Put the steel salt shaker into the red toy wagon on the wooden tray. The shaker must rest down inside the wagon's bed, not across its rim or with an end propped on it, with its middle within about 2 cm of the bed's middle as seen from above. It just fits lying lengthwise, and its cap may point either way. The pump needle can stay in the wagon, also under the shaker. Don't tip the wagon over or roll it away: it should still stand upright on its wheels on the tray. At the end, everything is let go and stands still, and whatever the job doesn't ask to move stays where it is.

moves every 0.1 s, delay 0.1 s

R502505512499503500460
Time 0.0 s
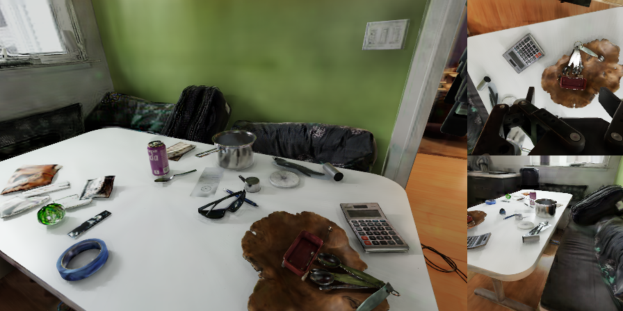C526 R567524319501598521440517422088e677440261

R504511525499505501460
R506516538498508501462
R507520547498509501472
R507522550498509501482
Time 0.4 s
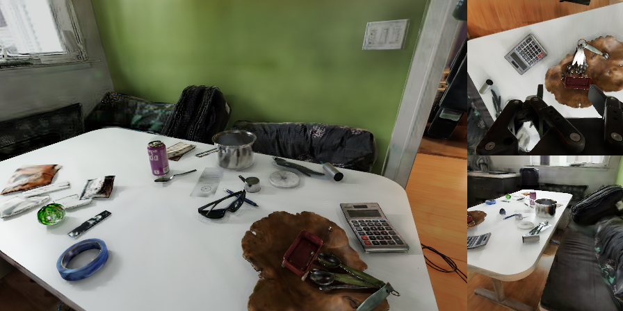C526 R569527325502598519435516425061e675439261

R505516538499505500492
R504516537499505500500
R504516538499505501500
R505517544499507501500
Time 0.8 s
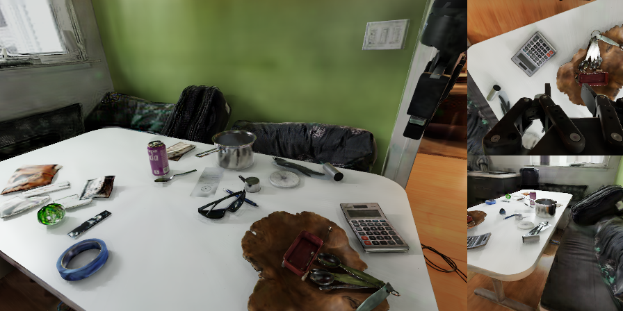C526 R570532336502599517429514431047e668435264

R505514536499505501500
R506516537498505500500
R505516539498505500500
R505517545499507501500
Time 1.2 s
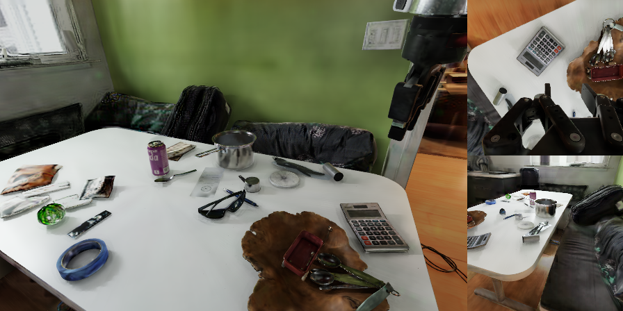C526 R572537346502599515424512436047e661433268

R503513537499505500500
R502514539498505500500
R501514541498505500500
R501516547498507501500
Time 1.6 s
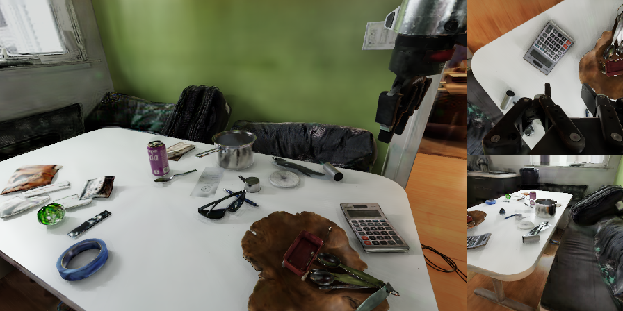C526 R575542356503599513420510441047e655430274

R501512539499505500500
R501515541498505500500
R501516542498506500500
R502518547498507501500
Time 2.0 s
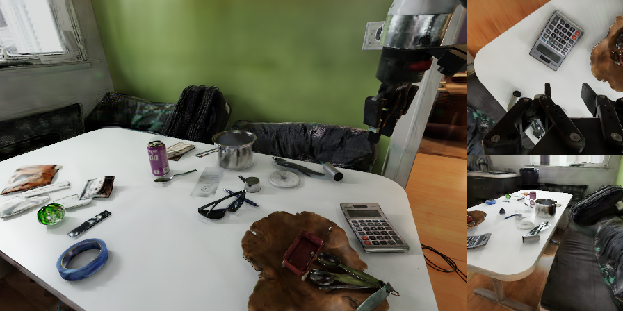C526 R576547366503599511416508447047e649428282

R501514539499505500500
R502516541499506500500
R501517543499506500500
R502519548498508501500
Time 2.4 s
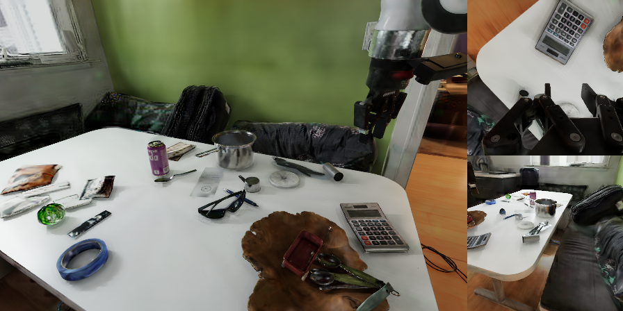C526 R578552376502600509412506453047e643428291

R502515539499506500500
R502518541498507500500
R502520543499507500500
R502522547499508500500
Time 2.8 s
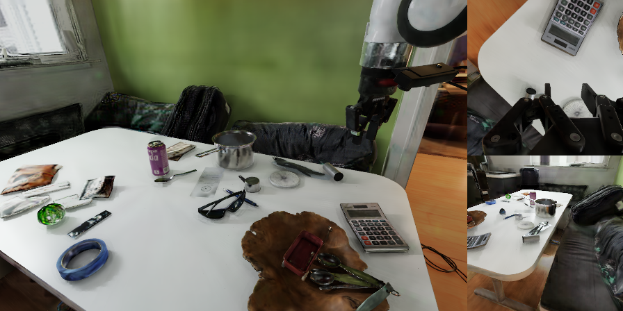C526 R579557385502600507409505458047e639429301

R502517539499507500500
R502520541499508500500
R502521543499508500500
R502524547499509501500
